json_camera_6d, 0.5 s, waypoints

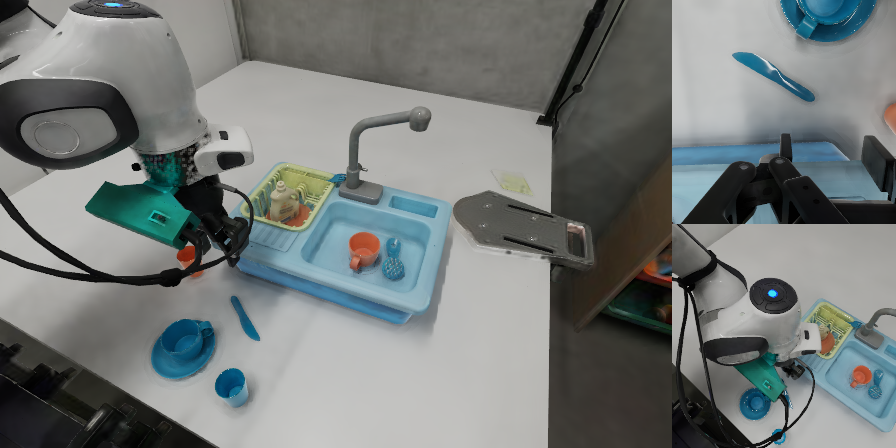R -187 48 553, 2 70 71, -90 -30 31, 56. Camera 545, 0 -71 -70
{"arm": {"position": [-0.187, 0.048, 0.553], "rotation": [-0.427, 0.651, -0.628, -0.904, -0.295, 0.309], "gripper": 0.056}}

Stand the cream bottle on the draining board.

{"arm": {"position": [-0.105, -0.104, 0.618], "rotation": [-0.811, 0.410, -0.417, -0.585, -0.569, 0.578], "gripper": 0.056}}
